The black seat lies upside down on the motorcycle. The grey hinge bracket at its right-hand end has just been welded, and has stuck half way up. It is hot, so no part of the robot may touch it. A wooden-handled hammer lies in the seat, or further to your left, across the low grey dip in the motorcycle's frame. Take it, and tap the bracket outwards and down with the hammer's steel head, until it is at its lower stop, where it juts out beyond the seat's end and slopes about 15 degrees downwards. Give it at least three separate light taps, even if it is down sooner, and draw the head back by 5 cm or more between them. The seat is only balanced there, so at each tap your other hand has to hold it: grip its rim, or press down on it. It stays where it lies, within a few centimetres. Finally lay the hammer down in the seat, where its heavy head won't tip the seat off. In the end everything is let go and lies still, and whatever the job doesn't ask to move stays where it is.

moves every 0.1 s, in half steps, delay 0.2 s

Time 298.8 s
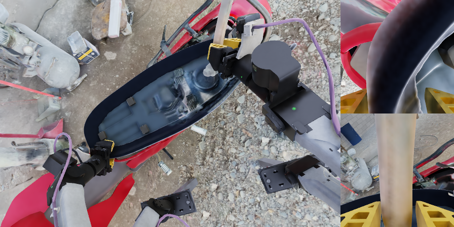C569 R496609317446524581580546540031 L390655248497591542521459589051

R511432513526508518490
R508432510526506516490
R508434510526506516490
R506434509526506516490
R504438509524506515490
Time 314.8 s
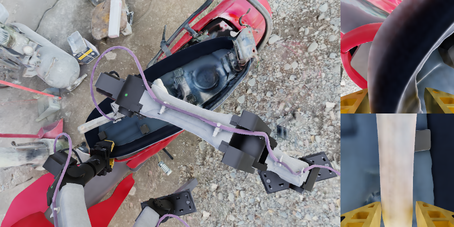C569 R431640290468592521467469589031 L390655248497590542520459589050

R557532490497500466490
R557532488497500470490
R551526486495500474490
R541520487495500478490
R536518487494500482490
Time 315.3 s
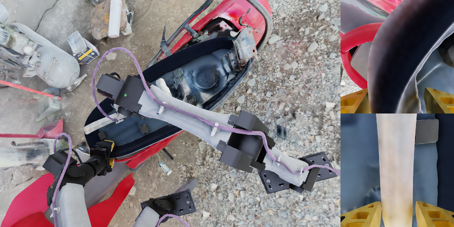C569 R433642290474594522465469589031 L390655248497590542520459589050

R529514487494500487490
R520512491496500491490
R514508492497500493490
R508502495
R504498498
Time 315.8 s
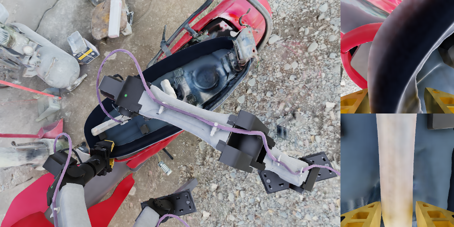C569 R438644289481596520463474589031 L390655248497590542520459589050

hold
hold
hold
R498510503
R495520509
R491526511502500504490
